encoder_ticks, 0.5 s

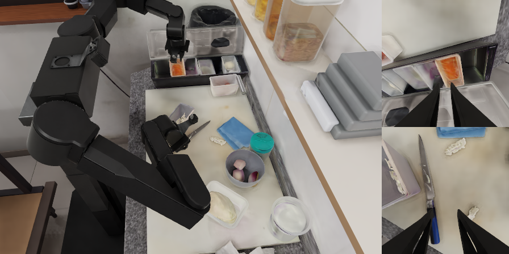R joints -58 22 100 -130 -59 -82 61, 302 -20 106, 32 25 -91, 47 -88 -8, 43. L joints 96 -72 -108 101 47 -73 -56, 330 415 180, 4 17 -98, -96 27 0, 19. Camera 266 -625 922, 7 64 -77, 99 -12 0
1388,2293,3183,567,1373,1119,2746,43,3141,1223,821,3195,2584,1222,1410,19

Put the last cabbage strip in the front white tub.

1532,2436,3086,524,1448,1129,2705,49,3141,1223,821,3195,2584,1222,1410,20
